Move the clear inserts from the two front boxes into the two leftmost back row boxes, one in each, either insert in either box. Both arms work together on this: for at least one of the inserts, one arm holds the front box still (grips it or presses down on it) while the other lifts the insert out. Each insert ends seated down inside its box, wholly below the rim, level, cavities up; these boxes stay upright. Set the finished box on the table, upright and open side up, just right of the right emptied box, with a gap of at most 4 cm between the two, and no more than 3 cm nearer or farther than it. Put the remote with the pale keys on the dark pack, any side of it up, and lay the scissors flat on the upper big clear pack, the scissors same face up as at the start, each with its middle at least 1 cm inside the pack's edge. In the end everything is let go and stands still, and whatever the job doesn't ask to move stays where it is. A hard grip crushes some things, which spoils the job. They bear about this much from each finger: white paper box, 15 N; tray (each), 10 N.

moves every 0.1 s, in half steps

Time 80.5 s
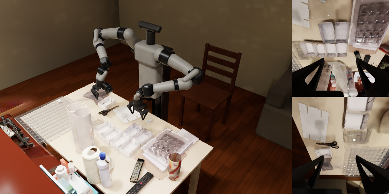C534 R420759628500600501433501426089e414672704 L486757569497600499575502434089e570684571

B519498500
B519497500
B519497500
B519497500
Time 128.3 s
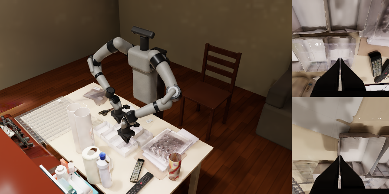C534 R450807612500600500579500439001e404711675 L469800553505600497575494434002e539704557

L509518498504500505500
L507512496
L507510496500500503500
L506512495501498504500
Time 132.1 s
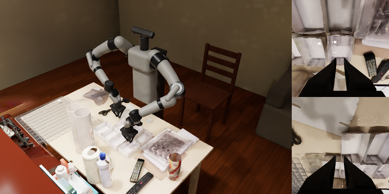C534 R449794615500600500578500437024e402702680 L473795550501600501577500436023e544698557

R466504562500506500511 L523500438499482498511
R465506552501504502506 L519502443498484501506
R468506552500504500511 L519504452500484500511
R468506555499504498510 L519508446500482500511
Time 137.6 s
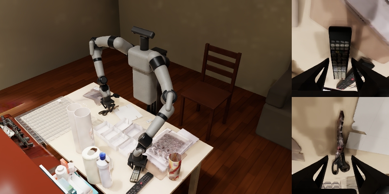C534 R424811657500600501569501428065e406687701 L487811507501600499597499476062e532711557

R499508498 L500512503
R499504498 L501508502
hold
R499502498500500500460 L503502500500500500474
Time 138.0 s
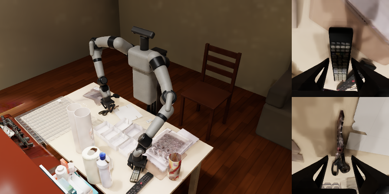C534 R424812657500600501569501428058e406687701 L486811508501600499597499475055e531712557

R499502498500500500460 L503502500500500500474
R499502498500500500469 L503502500500500500486
R499502498500500500489 L503502500500500500493
R500502500500500500491 L500502500500500500493
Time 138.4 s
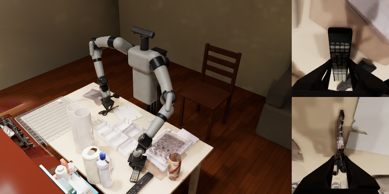C534 R424812657500600501569501428028e406687700 L486812508500600499597499475043e531712557

R500502500500500500491 L500502500500500500494
R500502500500500500491 L500502500500500500504
L500502500500500500490
hold
L500502500500500500504
hold
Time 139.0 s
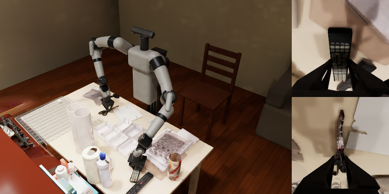C534 R424812657500600501569501428028e406687701 L486812508500600499597499475043e532712557

R500474500 L500480500
R500446500 L500458500
R495428497 L503438495
R486430502 L504424480
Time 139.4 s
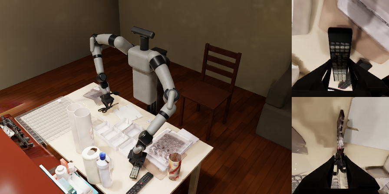C534 R424802655501600499570499428028e408681703 L486805511500600502597500475043e536707556

R476450497 L508430485
R467468486 L513444497
R451486474 L530470519
R436496466 L543482528
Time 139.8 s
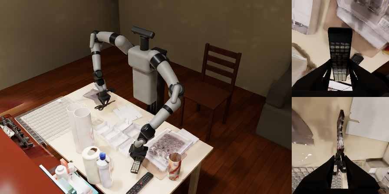C534 R416797653500600501569501427028e409676704 L489796513500600500597500474043e543699556

R456502477 L534490518
R466500474 L534494518
R454502469 L536496529
R433502460 L544500544
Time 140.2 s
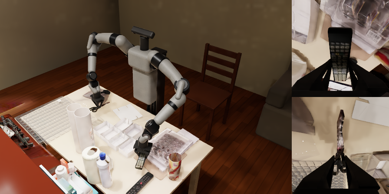C534 R405797647499600501569501427028e406679700 L496795519500600500597500474043e551693559

R439502458 L550502539
R446504462 L547500536
R443502462 L544498536
R444502461 L546500537
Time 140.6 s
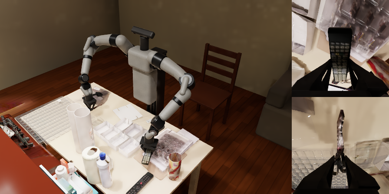C534 R392797640499600501569501427028e403683694 L505795528500600500597500475043e558687562

R444504461 L547500536
R444504461 L549500537
R446504462 L547500536
R447506461 L546502537
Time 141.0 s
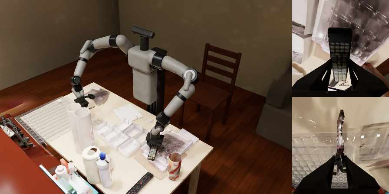C534 R378796632499600501568501427028e400688686 L513795537500600500597500475043e563681566

R444506461 L544502536
R446506460 L540500534
R447506461 L538500531
R447508461 L536500529
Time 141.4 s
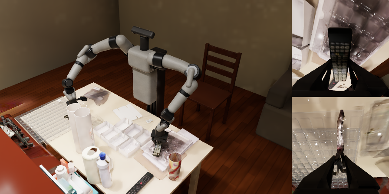C534 R365797625499600501568501427028e399694676 L521796544500600500597500475043e566676569

R447508461 L538502531
R456510462 L535504528
R467510465 L527504522
R489508478 L516502510
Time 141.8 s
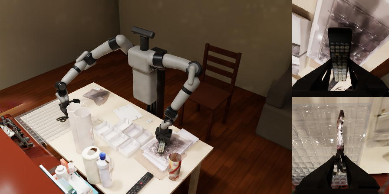C534 R355797618499600500568501427028e399700664 L527796550500600500597500475043e568673572

R494516484 L510508505
R488520489 L510514505
R488522489 L511518509
R495520486 L509516508
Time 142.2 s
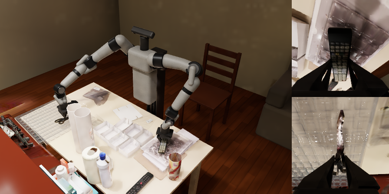C534 R352800617499600501568501427028e401704656 L529798552500600500597500475043e568674572

R501518489 L504514502
R508518493 L503512497
R504516499 L502512499
R498514501 L499512498
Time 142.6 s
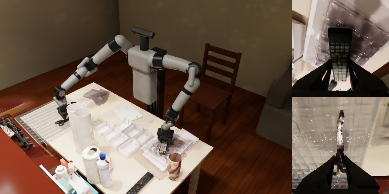C534 R351803616499600500569501427028e403707652 L530800552500600500597500475043e568675572

R502512499 L499512498
R503514497 L500510497
R502512499 L500510497
R506508500e500514506 L502508499
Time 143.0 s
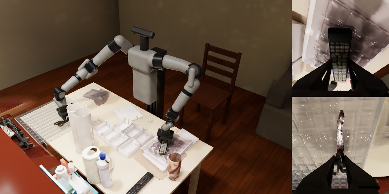C534 R351805615499600500568500427028e403709651 L530801552500600500597500475043e568676571

R506504500e499510508 L502506499500500500490
L502504499
R497502505 L502504499500500500504
R497502505 L502504499
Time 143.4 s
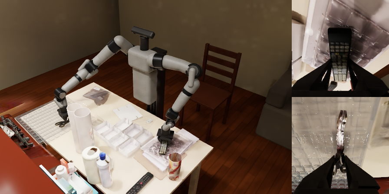C534 R353805614500600500569499428028e403710651 L530802552500600500597500476043e568676571

hold
hold
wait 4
R499502498500500500523 L500502500500500500524
R499502498500500500523 L500502500500500500524
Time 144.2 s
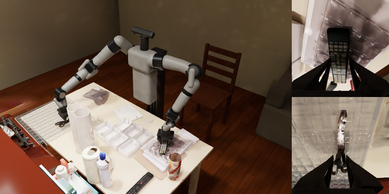C534 R352805615500600500569501428041e403710651 L530802552500600500597500476057e568676571

R503502497499500498515 L497502500500500500515
R503502497 L497500500
hold
hold
hold
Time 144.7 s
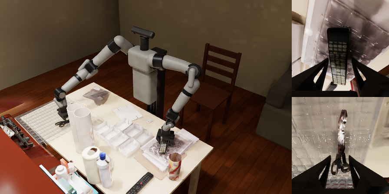C534 R352805615500600500569500428049e403709652 L530802552500600500597500476065e568675571

R502476499 L499474498
R500450500 L499450498
R486426505 L502428496
R474410504501502507500 L506424492
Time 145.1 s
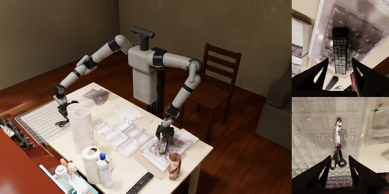C534 R354796614502600500569498427049e401704657 L529792552499600500597501475065e569669574

R483432505 L505440496
R490456504 L503458497
R494480505 L501480502
R497496505 L500492500
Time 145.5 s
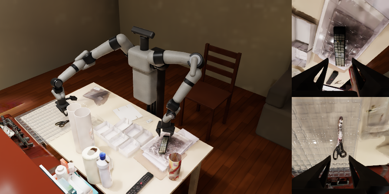C534 R352788614501600500568499427049e399697660 L529785552500600500597500475065e570664578

R497500503
hold
hold
hold
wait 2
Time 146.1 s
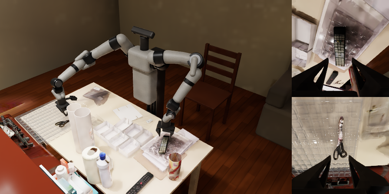C534 R352788614500600500569500427049e399697660 L529785552500600500597500475065e570663578

hold
hold
hold
hold
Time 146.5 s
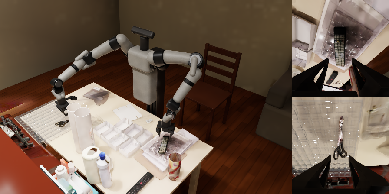C534 R352788614500600500569500427049e399697660 L529785552500600500597500475065e570663578

hold
hold
hold
hold
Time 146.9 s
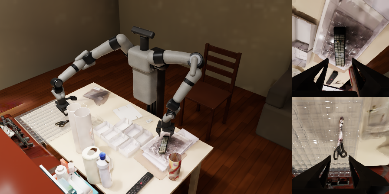C534 R352788614500600500569500427049e399697660 L529785552500600500597500475065e570663578

done
